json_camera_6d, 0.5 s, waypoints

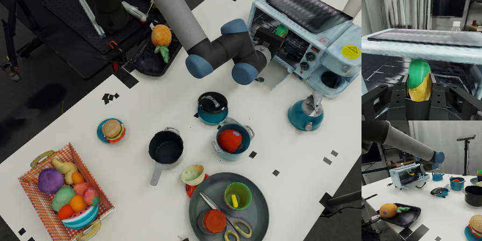R 362 -314 1077, 58 -59 57, 81 53 -27, 31. Camera 971, 0 -46 -89
{"arm": {"position": [0.362, -0.314, 1.077], "rotation": [0.140, -0.615, -0.776, 0.806, 0.526, -0.272], "gripper": 0.031}}

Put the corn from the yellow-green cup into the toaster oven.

{"arm": {"position": [0.399, -0.358, 1.104], "rotation": [0.142, -0.613, -0.778, 0.806, 0.527, -0.269], "gripper": 0.000}}
